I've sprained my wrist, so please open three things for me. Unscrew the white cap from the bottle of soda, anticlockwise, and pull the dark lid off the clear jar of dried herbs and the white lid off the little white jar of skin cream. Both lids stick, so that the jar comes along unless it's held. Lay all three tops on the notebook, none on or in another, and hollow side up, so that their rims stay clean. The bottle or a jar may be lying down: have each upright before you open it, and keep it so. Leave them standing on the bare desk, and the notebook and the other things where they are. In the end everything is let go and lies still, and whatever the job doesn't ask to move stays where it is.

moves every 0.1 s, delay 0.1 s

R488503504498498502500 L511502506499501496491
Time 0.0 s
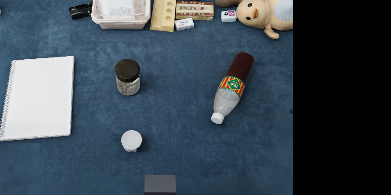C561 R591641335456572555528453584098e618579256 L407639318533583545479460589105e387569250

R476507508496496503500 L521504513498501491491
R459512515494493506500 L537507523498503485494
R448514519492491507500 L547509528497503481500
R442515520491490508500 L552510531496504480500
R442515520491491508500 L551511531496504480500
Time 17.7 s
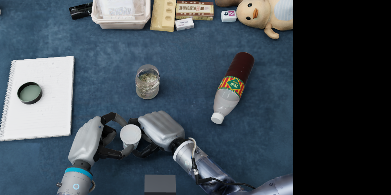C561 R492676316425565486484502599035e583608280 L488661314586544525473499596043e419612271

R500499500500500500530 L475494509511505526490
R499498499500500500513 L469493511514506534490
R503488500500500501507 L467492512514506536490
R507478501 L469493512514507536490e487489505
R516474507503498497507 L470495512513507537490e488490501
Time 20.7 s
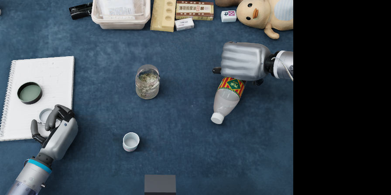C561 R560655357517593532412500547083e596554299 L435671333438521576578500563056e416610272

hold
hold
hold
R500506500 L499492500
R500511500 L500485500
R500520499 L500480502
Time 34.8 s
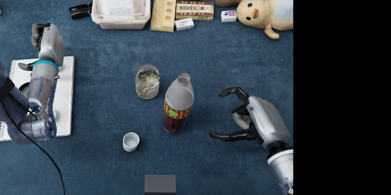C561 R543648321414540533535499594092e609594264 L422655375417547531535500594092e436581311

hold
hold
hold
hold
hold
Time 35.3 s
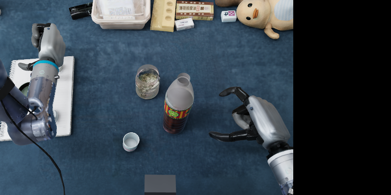C561 R543648321414540533535499594092e609594264 L422655375417547532535499594092e436581311

hold
hold
hold
hold
hold
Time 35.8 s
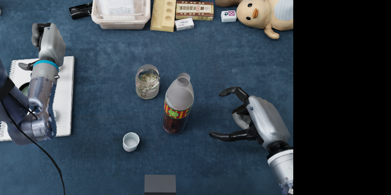C561 R543648321414540533535499594092e609594264 L422655375418547532535499593092e436581311

hold
hold
hold
hold
hold
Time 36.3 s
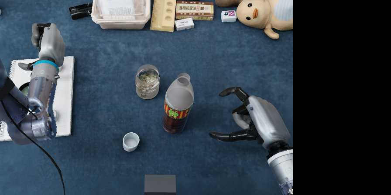C561 R543648321414540533535499594092e609594264 L422655375418547532536499593092e436581311

done
